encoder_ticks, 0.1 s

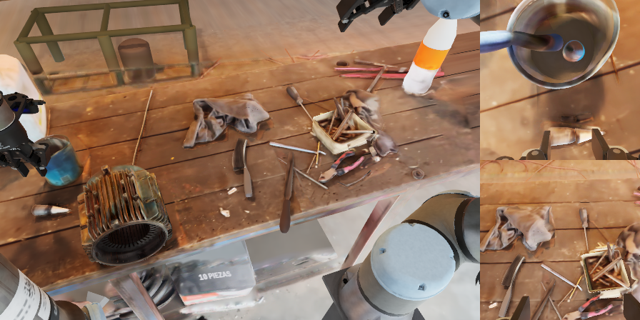R joints -72 -53 -111 -77 81 15, 376 -413 447, 52 0 -86, 0 -100 0, 88. L joints -76 -96 -116 -55 91 29, 506 338 123, 4 2 -100, -28 -96 -3, 42. Camera -127 -3 715, 64 -21 -74, -30 -95 0
1229,1448,788,1176,2969,2221,88,1179,951,725,1422,3080,2384,42

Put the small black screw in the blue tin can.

1229,1448,788,1176,2969,2221,88,1189,954,720,1397,3074,2439,42
